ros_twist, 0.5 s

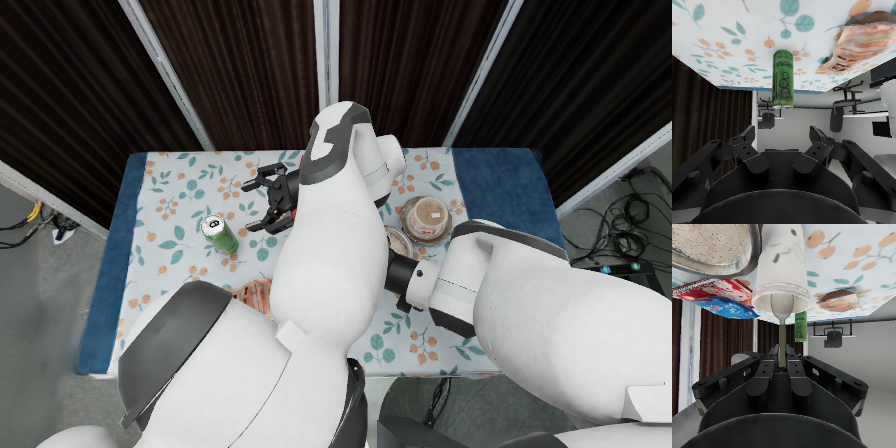R 434 -35 152, 41 86 -29, -90 43 0, 9. L 509 173 191, -23 91 -34, -97 -25 0, 85. Camera 188 -23 878, 39 1 -92, 5 -100 1

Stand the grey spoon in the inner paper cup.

right_twist: {linear: {x: -0.004, y: -0.005, z: -0.045}, angular: {x: 0.00, y: 0.00, z: 0.00}}
right_gripper: {position: 0.000}
left_twist: {linear: {x: 0.000, y: 0.000, z: 0.000}, angular: {x: 0.00, y: 0.00, z: 0.00}}
left_gripper: {position: 0.085}
